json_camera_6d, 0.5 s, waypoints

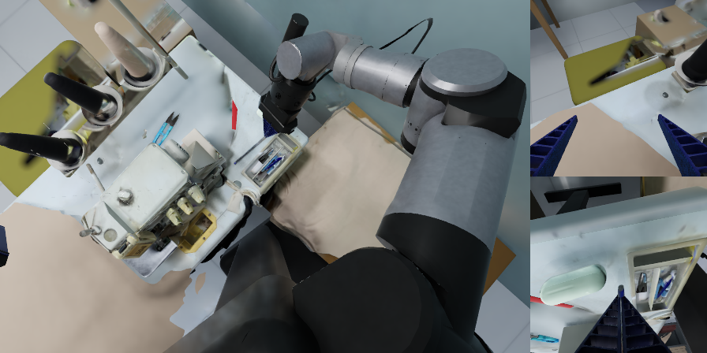R 6 -126 704, -25 36 90, 66 74 -11, 4. L -595 129 480, -33 -71 62, 92 -38 7, 103. Camera 727, 2 -4 -100
{"right": {"position": [0.006, -0.126, 0.704], "rotation": [0.710, -0.564, 0.423, 0.658, 0.744, -0.113], "gripper": 0.004}, "left": {"position": [-0.595, 0.129, 0.480], "rotation": [-0.186, -0.598, -0.779, 0.925, -0.375, 0.067], "gripper": 0.103}}

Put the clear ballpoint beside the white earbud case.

{"right": {"position": [0.009, -0.134, 0.706], "rotation": [0.869, -0.277, 0.411, 0.350, 0.930, -0.114], "gripper": 0.000}, "left": {"position": [-0.595, 0.129, 0.480], "rotation": [-0.186, -0.598, -0.779, 0.925, -0.375, 0.067], "gripper": 0.103}}
